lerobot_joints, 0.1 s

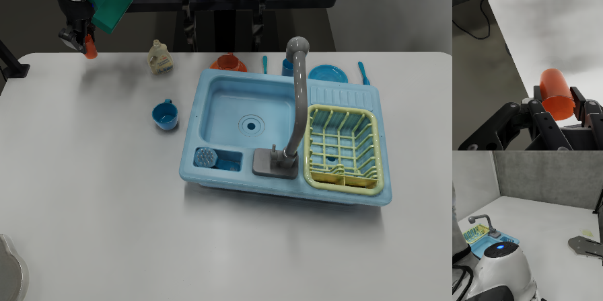R joints -8 38 -31 -144 -4 182 80, 305 -355 82, -11 -30 -95, 95 -31 -1, 38. Camera 867 -19 590, -46 0 -89, 1 100 0
{"j1.pos": -8.1, "j2.pos": 38.3, "j3.pos": -31.2, "j4.pos": -144.1, "j5.pos": -3.8, "j6.pos": 182.3, "j7.pos": 79.9, "grip.pos": 43}

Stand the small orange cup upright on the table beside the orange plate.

{"j1.pos": 10.9, "j2.pos": 30.9, "j3.pos": -39.0, "j4.pos": -144.6, "j5.pos": 2.0, "j6.pos": 168.3, "j7.pos": 92.0, "grip.pos": 0}
